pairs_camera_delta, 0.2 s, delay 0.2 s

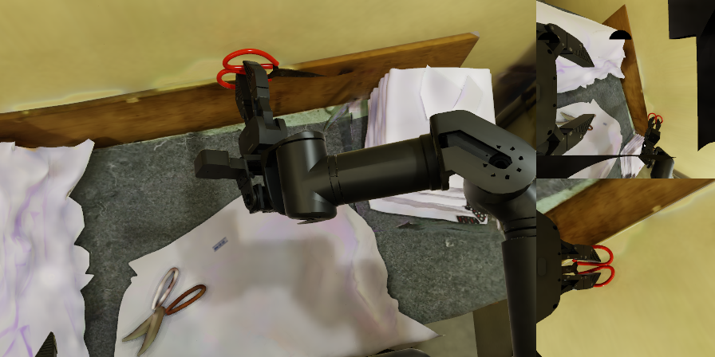R -39 -196 863, -20 -89 41, 43 -46 -78, 27. L -381 222 732, 19 -58 79, 97 22 -7, 108. Camera 1015, 0 -31 -95

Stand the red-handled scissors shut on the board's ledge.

R: position x=-3 y=-9 z=+5 rotation rx=+1.3 ry=-0.2 rz=-0.4 grip=-27
